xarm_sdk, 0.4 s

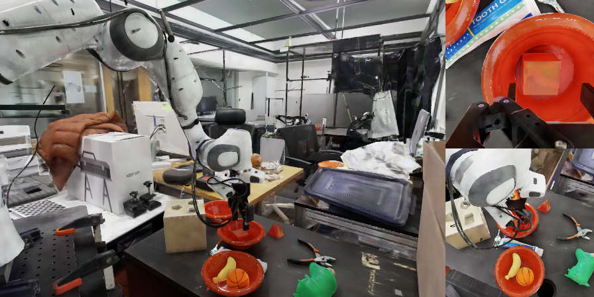R 649 20 81, 0 0 -100, 16 99 0, 73. Camera 153 -585 525, 56 80 -21, 82 -58 -2
arm.set_servo_cartesian([648.5, 19.6, 80.8, 179.9, 0.0, 171.0])
arm.set_gripper_position(701)

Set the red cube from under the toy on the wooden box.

arm.set_servo_cartesian([650.7, 17.1, 47.7, 180.0, -0.1, 171.5])
arm.set_gripper_position(705)
